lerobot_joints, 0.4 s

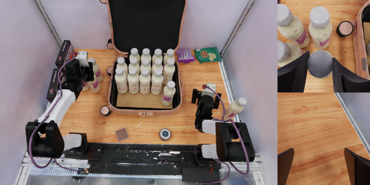R joints 4 77 13 49 23 -6, 339 -349 92, 92 -32 -24, -27 -94 20, 87. L joints 2 68 47 -5 0 1, 375 319 196, 89 3 -45, 3 -100 -1, 39. Camera -189 -25 961, 51 6 -86, 10 -100 -2
{"right_j1.pos": 4.3, "right_j2.pos": 77.0, "right_j3.pos": 12.8, "right_j4.pos": 49.5, "right_j5.pos": 22.7, "right_j6.pos": -6.3, "right_grip.pos": 100, "left_j1.pos": 1.6, "left_j2.pos": 67.6, "left_j3.pos": 46.6, "left_j4.pos": -4.9, "left_j5.pos": -0.1, "left_j6.pos": 0.9, "left_grip.pos": 45}

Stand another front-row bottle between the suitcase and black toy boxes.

{"right_j1.pos": 4.3, "right_j2.pos": 77.0, "right_j3.pos": 12.8, "right_j4.pos": 49.5, "right_j5.pos": 22.7, "right_j6.pos": -6.3, "right_grip.pos": 100, "left_j1.pos": 2.3, "left_j2.pos": 72.1, "left_j3.pos": 44.2, "left_j4.pos": 3.8, "left_j5.pos": -0.2, "left_j6.pos": 0.4, "left_grip.pos": 27}
